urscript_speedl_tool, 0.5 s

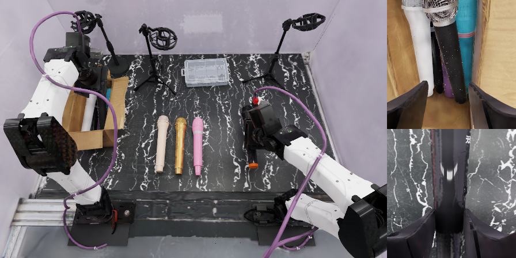R 197 747 368, -5 82 56, 100 5 1, 33. L -368 654 518, -16 90 41, 99 17 3, 51. Camera 834, -1 87 49, 100 2 0

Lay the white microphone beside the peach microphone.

speedl(in_tool([0.000, -0.001, -0.001, 0.00, 0.00, 0.01]), a=5) # right
rq_move(255) # right
speedl(in_tool([-0.004, -0.015, 0.027, 0.09, 0.00, 0.05]), a=5) # left
rq_move(107) # left
